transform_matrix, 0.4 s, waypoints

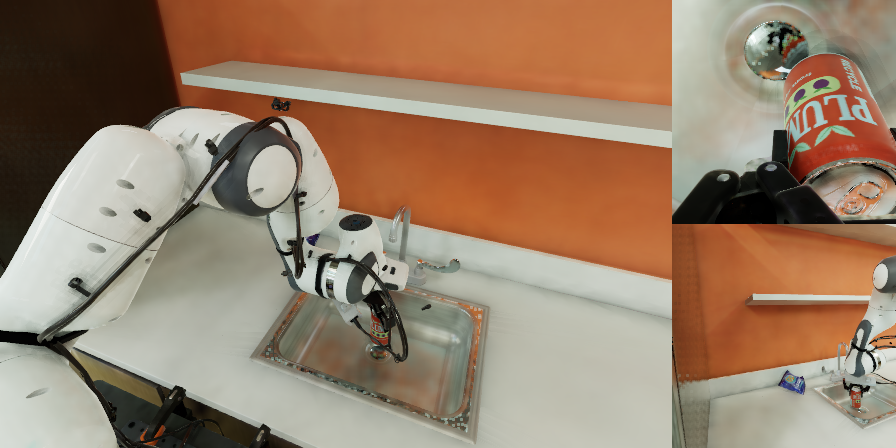R 605 -216 -40, 18 -17 -97, 67 75 0, 57. Camera -71 -377 731, 76 32 -56, 39 -92 0
matrix: -0.724 0.666 0.180 0.605 0.645 0.746 -0.165 -0.216 -0.244 -0.003 -0.970 -0.040; gripper: 0.057

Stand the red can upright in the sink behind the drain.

matrix: -0.718 0.673 0.178 0.607 0.654 0.740 -0.158 -0.215 -0.238 0.003 -0.971 -0.045; gripper: 0.017
